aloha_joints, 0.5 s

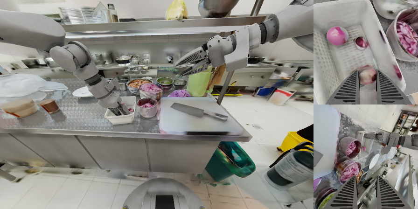R joints 9 -71 -22 -108 10 53 62, 475 -78 1120, 37 81 -45, -29 56 78, 50. L joints -110 57 157 -113 -157 56 28, 445 221 869, 21 -22 -95, -23 -96 17, 45. Base. Camera 46 25 1209, 84 2 -54, 1 -100 -2
[-1.920, 0.991, 2.749, -1.969, -2.737, 0.973, 0.497, 0.37, 0.160, -1.233, -0.382, -1.883, 0.180, 0.916, 1.081, 0.42, 0.000, 0.000, 0.000]

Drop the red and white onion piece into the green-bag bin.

[-2.058, 1.000, 2.719, -1.900, -2.778, 1.149, 0.481, 0.34, 0.160, -1.233, -0.382, -1.883, 0.180, 0.916, 1.081, 0.42, 0.000, 0.000, 0.000]
